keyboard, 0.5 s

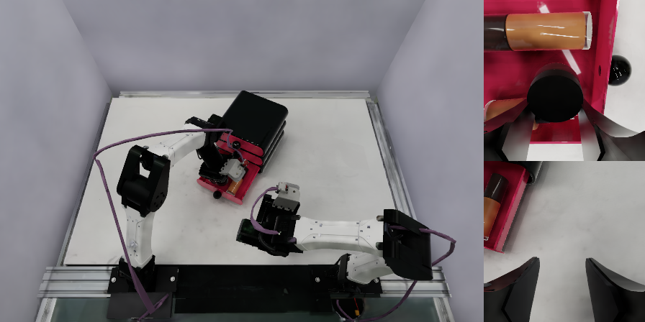R 98 848 340, 13 46 88, 97 12 -21, 46. L -85 913 483, 36 91 -20, -48 -1 -88, 45. Camera 965, 0 86 51, 100 0 0

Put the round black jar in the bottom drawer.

R> x1 L> d1 f5 w2 i1 x45
